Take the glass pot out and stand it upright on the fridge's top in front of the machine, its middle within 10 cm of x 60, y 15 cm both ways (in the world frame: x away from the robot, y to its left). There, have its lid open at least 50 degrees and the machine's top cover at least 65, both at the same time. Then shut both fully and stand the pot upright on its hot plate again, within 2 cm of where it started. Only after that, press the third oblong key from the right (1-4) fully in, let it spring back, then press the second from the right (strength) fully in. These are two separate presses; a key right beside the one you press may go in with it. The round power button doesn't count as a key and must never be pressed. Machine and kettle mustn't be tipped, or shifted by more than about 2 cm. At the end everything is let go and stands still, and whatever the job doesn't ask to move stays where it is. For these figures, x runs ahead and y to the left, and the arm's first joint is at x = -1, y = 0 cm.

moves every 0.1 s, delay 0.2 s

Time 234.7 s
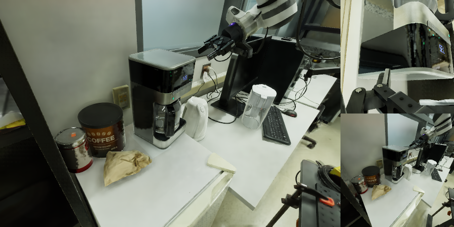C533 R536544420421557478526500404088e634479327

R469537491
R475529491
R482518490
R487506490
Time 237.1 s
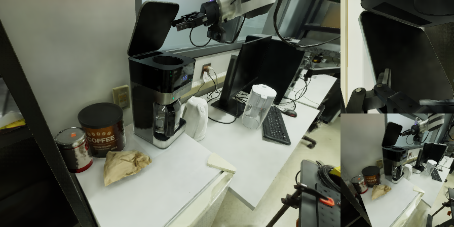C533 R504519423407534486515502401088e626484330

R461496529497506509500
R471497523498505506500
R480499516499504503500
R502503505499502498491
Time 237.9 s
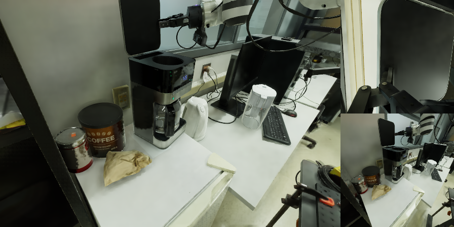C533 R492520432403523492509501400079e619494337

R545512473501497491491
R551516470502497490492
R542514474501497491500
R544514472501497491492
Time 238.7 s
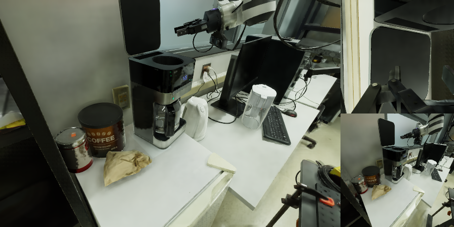C533 R512526426407534489512500401062e630482330

R547515470502497491491
R552517469502496490492
R543513473501497492500
R544513471501497492490
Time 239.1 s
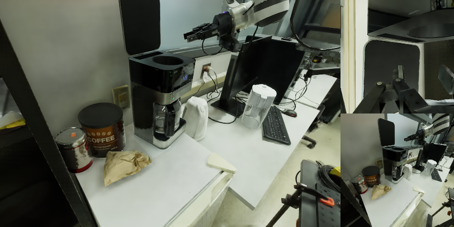C533 R521529422409539488514500401053e634478326

R545517470501497491490
R549521467501496490490
R540516471501497492500
R533522469500497493493
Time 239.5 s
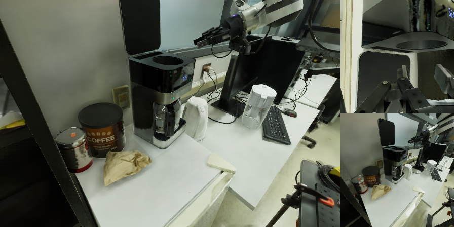C533 R532534417412545486516500401043e640474322

R527529466500498493493
R524538463500498493494
R516544462500498493500
R508546462500499493500
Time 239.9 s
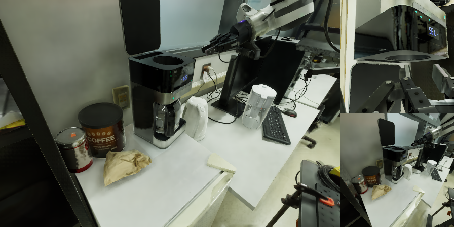C533 R538539412414548484517498402036e644472319

R501546463499500494500
R500532471500500495500
R498531473500501496500
R496532475500501497500
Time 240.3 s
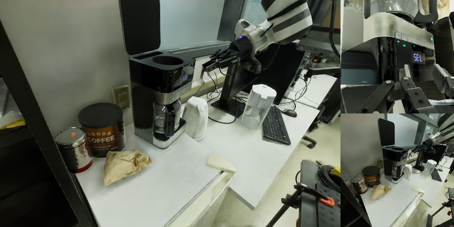C533 R539554403417553481519495402037e644471318

R494538473499502497500
R496532478
R495536478500501497500
R494538478500501497500
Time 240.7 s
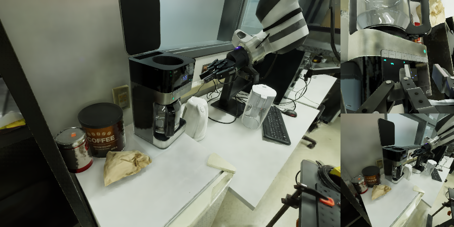C533 R537562397418554481518493402037e642472318

R493541478500501497500
R495535481500501497500
R495533482500501496500
R497528484500501497500
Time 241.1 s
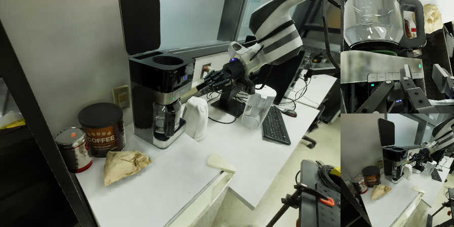C533 R535570393418554480518491402037e640473318

R497524485500501497500
R499522486501501497500
R500519488501501497500
R500517489
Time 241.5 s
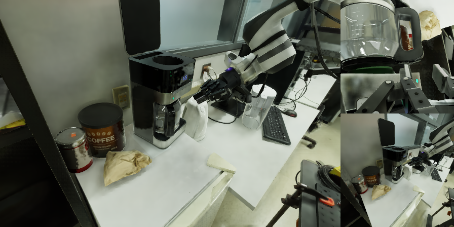C533 R532578389419555479518489402037e636474320

R501515489
R501515490
R501515489
R501514489
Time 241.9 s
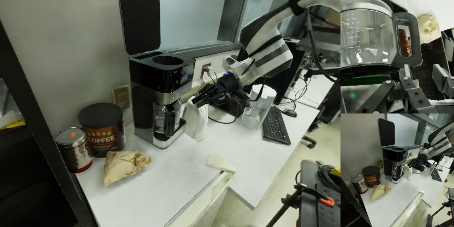C533 R531581388419555479517489402037e635475320

R502512491
R503509492
R504507493
R504506494
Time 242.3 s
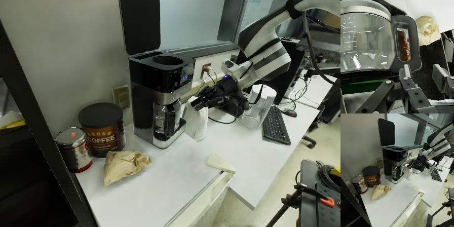C533 R531583386419555479517489402037e634476320

R504506494
R504506494
R504505494
R503502495
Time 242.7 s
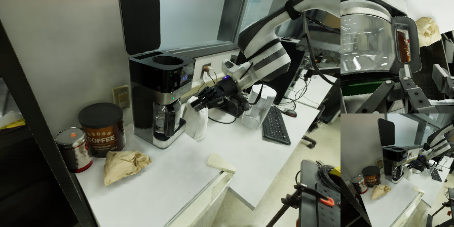C533 R531584386420556480517489402037e634476320

R503499497
R502496499
R502495500
R502495500
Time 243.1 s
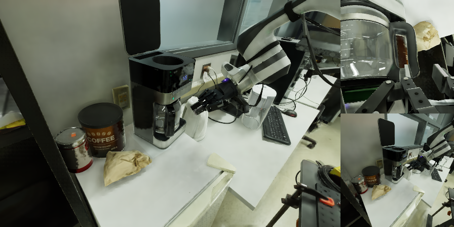C533 R531586385421558480517490402037e633476320

R502495499
R501497498
R500498498
hold
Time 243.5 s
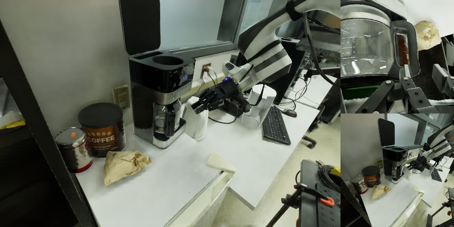C533 R532585385420557481516490402037e634475319

hold
hold
hold
hold
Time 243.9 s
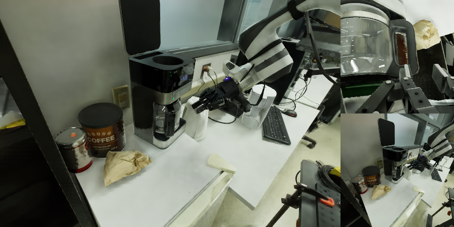C533 R532584385420557481517490402037e634475319

R488509498499501500500
R475517496499502500500
R464526494499503499500
R457535495500503498500
R453539498501503498500
R452539501501503499500
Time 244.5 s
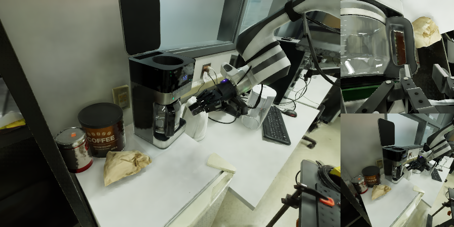C533 R526587381419556482514489402037e631477319

R464530505
R469526507
R473522508
R472520508
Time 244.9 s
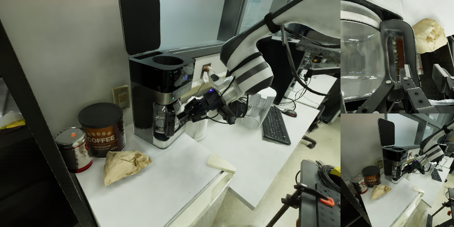C533 R517594379419557484512489401037e624481320

R472520506
R476519505
R482516505501496499500
R488512506501492499500
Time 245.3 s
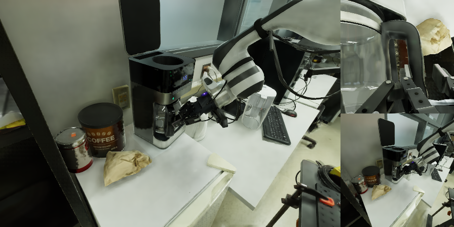C533 R511598379419557484512489401037e620484322

R492509506501493499464
R494508506500494499464
R496509506500496499465
R497510505500496499482
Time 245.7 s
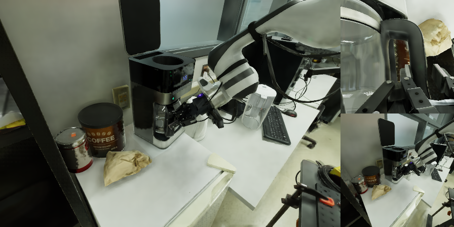C533 R509599379420557482515490402027e618486323

R497510505500497499482
R497510505500497499482
R497510505
R497510505
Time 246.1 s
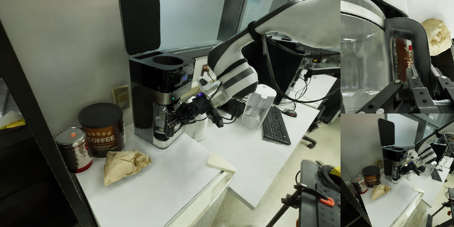C533 R509599379420556480517490402019e618487323

R498510504
R499510502
R504504500499498498490
R508499498499495498490
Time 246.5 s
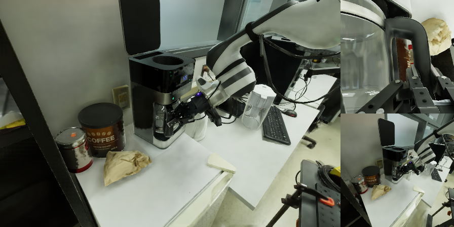C533 R507599380420556479519491402019e617488325

R509495498499496498490
R509492497498498498490
R507492496
R506492496
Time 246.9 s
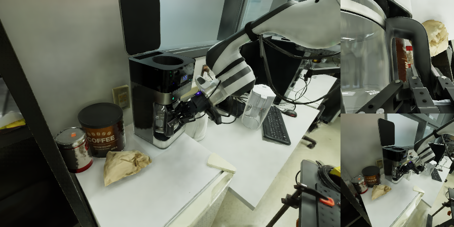C533 R508599380421557476524491403019e617488326

R506492496
R505492496
R505492495
R505492495
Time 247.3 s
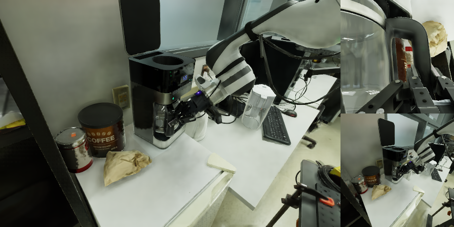C533 R509599380422557475524491403019e617488326

R505493495
R505493495
R504494495
R503495496
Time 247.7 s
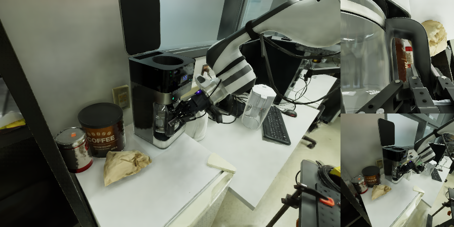C533 R509598380422558475523489403019e618487325

R501496497
R498496498
R497497499
R496497500
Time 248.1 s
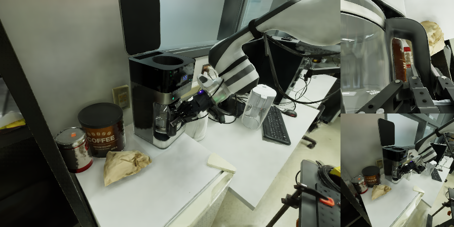C533 R511598379422558475522488403019e619486325

R496497501
R496497501
R496497501
R496497502
R497497502
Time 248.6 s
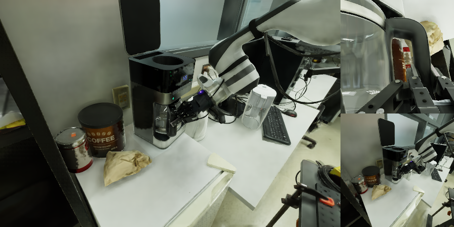C533 R511598379423558475522488403019e619486324

R497497503
R498497504
R498497504
R505495501502497502490
R513492497501495501490
R527493490501492501490
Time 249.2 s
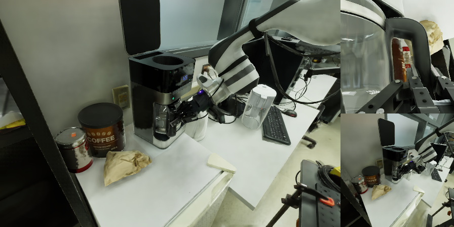C533 R510597379422558475523488403019e619486324

R539494484501490501490
R549494478500489501490
R542494481500492501490
R543494477500489500490
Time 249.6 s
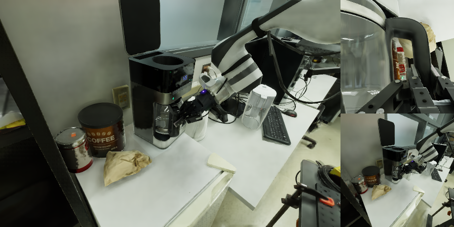C533 R516597376424558469531489406019e621484324

R542494472500486500490
R540494471500485501490
R541495468500483501490
R542495466500481501490
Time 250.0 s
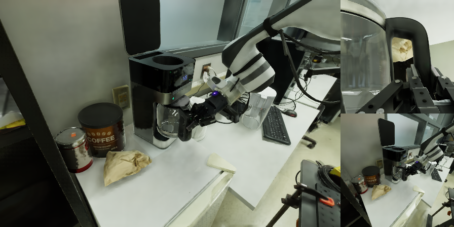C533 R526596371428558461540489409019e626481323

R535495471500484501490
R534494469500482501490
R534495465501479501490
R534498463500476501490
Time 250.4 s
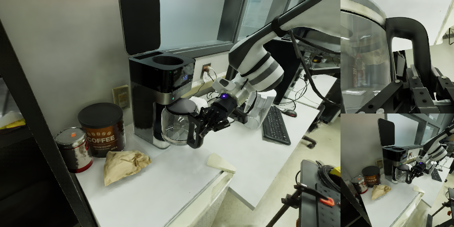C533 R535596362436557449556488418019e629479323

R533501463500475501490
R530508468500475501490
R527514473500474501490
R522523481500474501490
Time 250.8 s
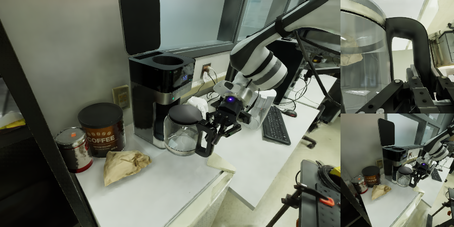C533 R544596351450558435574489433019e630478323

R518531489499473500490
R511536499499477500490
R507538506498481500490
R503534508498488500490
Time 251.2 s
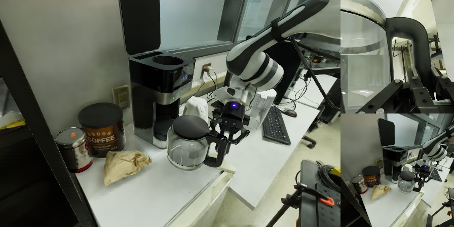C533 R552600344468559426588490454019e628480324

R501528507497493500490
R501517505497496500490
R501508503497497501490
R501504502498498500514
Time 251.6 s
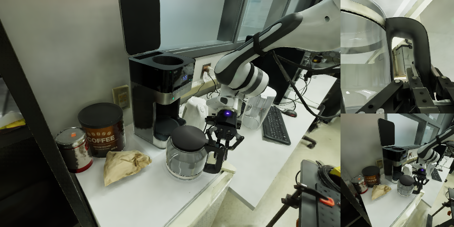C533 R552609345477558422593490465019e622487329

R502504501498498500512
R502504500498498500512
R502505500
R504508500
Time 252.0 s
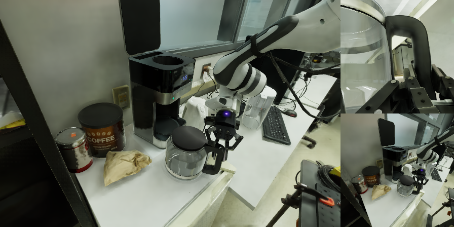C533 R552609346477558422593491465031e621488330

R504508499
R503508499
R501507500
R500504500
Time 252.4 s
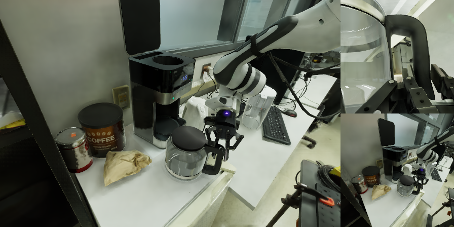C533 R553609346477557421594490466031e621488331

hold
hold
R503496505501504500506
R506493509501508500506
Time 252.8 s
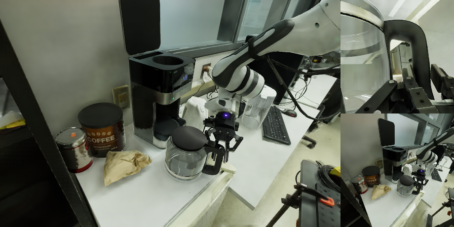C533 R553611346478557420594489467031e621489332

R510486518501511500506
R513479524501514500500
R516470531500512500500
R518462534500510500500
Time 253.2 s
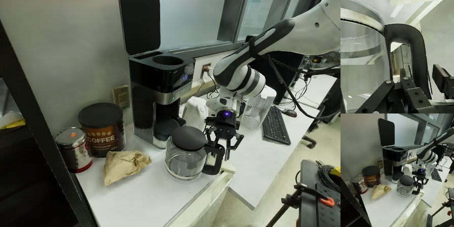C533 R555610351475557422592489463037e622489333

R509449526499515499526
R499441518499520498526
R489446508500524497538
R483453498500527496524
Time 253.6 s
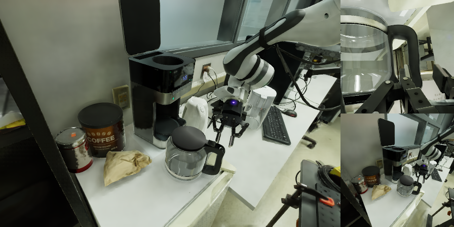C533 R559602360468557424589490455045e627486333

R481467493500529496512
R481479490500530495500
R480487488500530494506
R479490487500529493506
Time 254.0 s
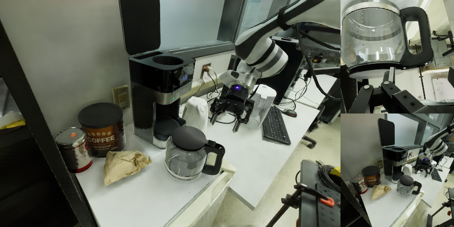C533 R553590365453560435575488435076e634478326

R479491488500529493506
R480491489500529493500
R482491490499528494507
R486491490499526495507
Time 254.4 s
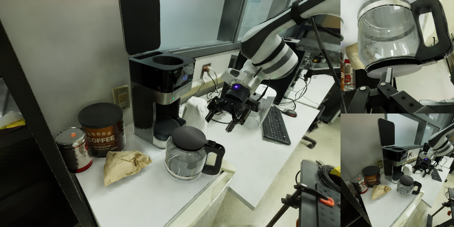C533 R547590364445564447559485420082e637474320

R490492491499523496506
R496492492498517497500
R497492493498516498500
R497492495498516498500
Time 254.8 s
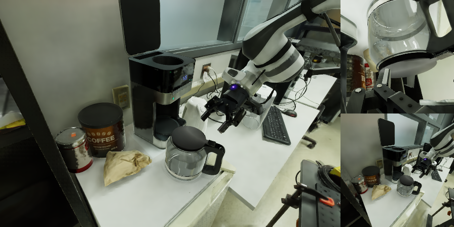C533 R542589363439568460541484410088e639472315

R495493495499517498500
R494493493499518497500
R497493492499515498500
R500493491498511499500
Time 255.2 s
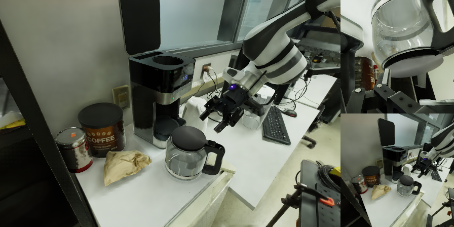C533 R539589364437571467530483406088e640471313

R504493492498509500500
R506493495498508501500
R506493495498507501500
R506493495498507501500
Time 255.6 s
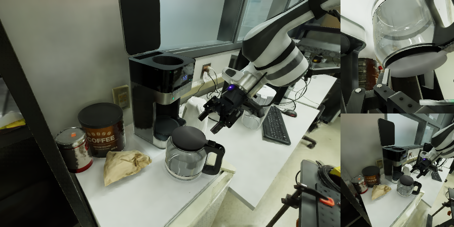C533 R538589363437572470526483405088e640471312

R505493494498505500500
R504494495499504500500
R502496497
hold
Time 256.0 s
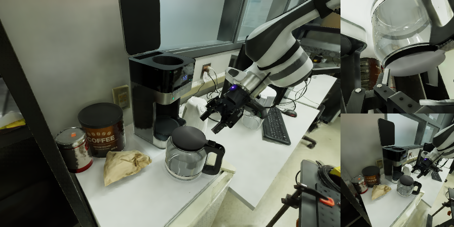C533 R539588362435571472521482404088e642470310

hold
R499503503
R498503503
R498503502
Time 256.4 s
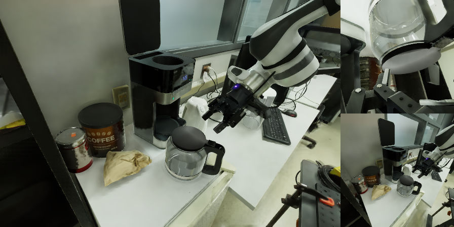C533 R539587361434571473520482404088e644469309

R497503501
R497503501
R497503501
R498503502
R498503502
R498502502
R498501502
R498500502
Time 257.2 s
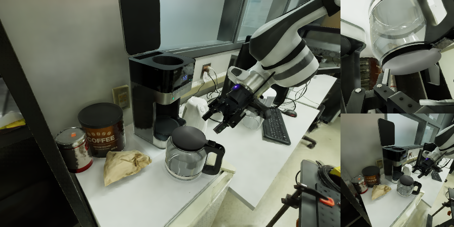C533 R540587361435571473520482404088e643469309

R498500501
hold
hold
hold
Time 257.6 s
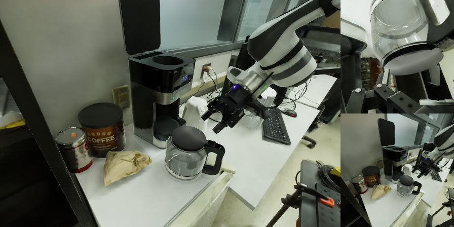C533 R539587362435571473520482404088e642469310

R499509498
R497516498500501500500
R497518498
R496521499
R496519500501501500500
R496517501
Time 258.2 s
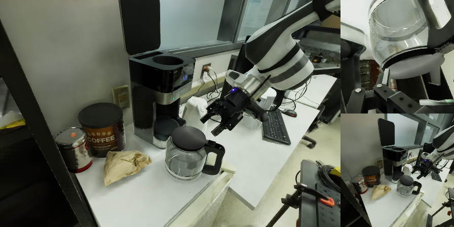C533 R538591361435571473519480404088e641470311

R497513502
R498511502
R498509502
R499507502
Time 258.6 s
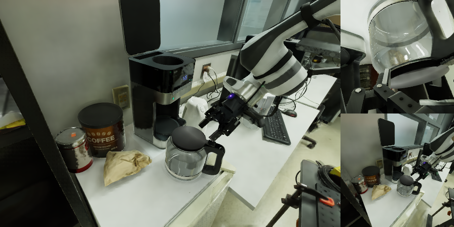C533 R538596361435571473518480404088e637472313

R499508502
R499509502
R499508502
R500506502
